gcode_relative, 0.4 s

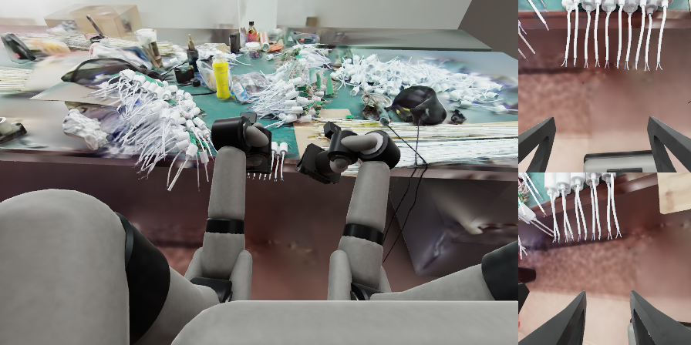R 551 -58 141, 52 40 -75, -5 -87 -50, 36. L 561 90 148, 55 -2 -84, -5 -100 -1, 75. Base. Camera 64 60 623, 70 0 -71, 0 -100 0

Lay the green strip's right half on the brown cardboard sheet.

T1 G91 G1 X0.0 Y0.0 Z0.0 A0.0 B0.0 C0.0 S35.9
T2 G91 G1 X0.0 Y0.0 Z0.0 A0.0 B0.0 C0.0 S75.3
M100 (base) 18.6 4.3 -0.3
